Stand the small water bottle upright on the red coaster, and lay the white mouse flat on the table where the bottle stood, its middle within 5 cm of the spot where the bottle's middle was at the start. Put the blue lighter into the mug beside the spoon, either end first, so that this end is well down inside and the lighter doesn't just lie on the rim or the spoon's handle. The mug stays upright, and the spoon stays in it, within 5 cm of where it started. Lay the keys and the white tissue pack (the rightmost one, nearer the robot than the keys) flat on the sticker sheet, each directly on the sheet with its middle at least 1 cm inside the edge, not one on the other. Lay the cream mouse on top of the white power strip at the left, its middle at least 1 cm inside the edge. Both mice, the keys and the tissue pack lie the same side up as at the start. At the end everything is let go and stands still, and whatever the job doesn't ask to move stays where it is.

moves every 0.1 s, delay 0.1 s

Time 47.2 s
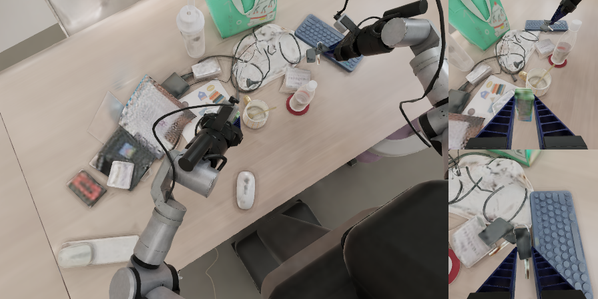C580 R598715377456582537565500576025e638641289 L515688309541557571586503448032e463650199

L530497516516496491490
L529499516515496491490e536533491
L528501516515496491490
L526501517516495492490
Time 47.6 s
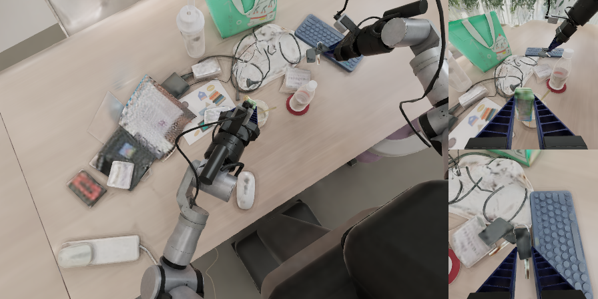C580 R598715377456582537565500576025e638641289 L528686316542532585589504454032e475662195

L520513513512496494490
L516523510508498495490
L506526506503499498490
L502522503
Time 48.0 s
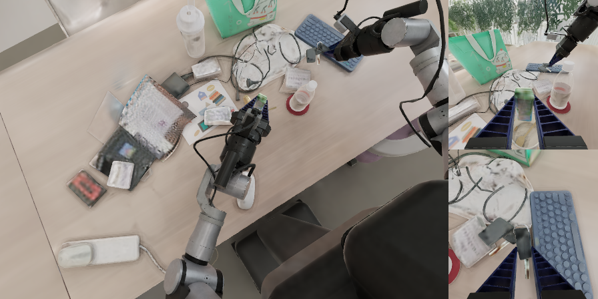C580 R598715377456582537565500576025e638641289 L535691321541514590591503459032e485668196

L498516504
L497513505
L496511507
L496511507
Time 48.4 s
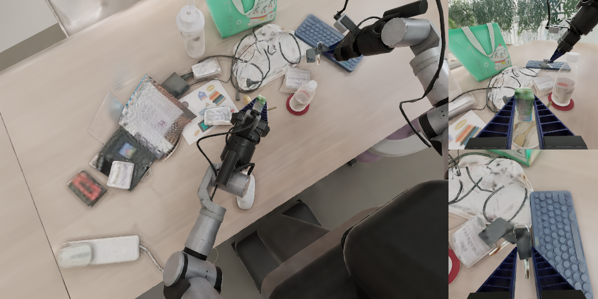C580 R598715377456582537565500576025e638641289 L535697323541514590591503459032e485667199

L497512505
L498513503
L499514502
L499513501
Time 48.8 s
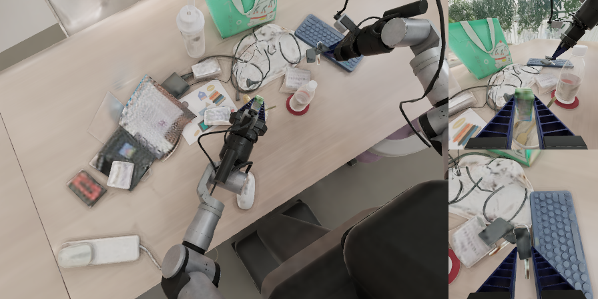C580 R598715377456582537565500576025e638641289 L534702325541514590591503459032e484665203

L499513501
L499513501
L500513501
L500512501
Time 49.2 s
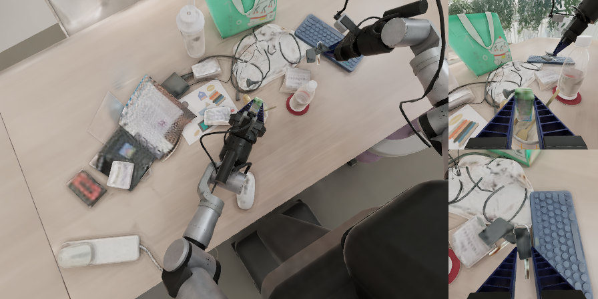C580 R598715377456582537565500576025e638641289 L534707325541514590591503459032e485664206

L500507501500500501517
L499502501500500501517
L500500501501500500512
hold
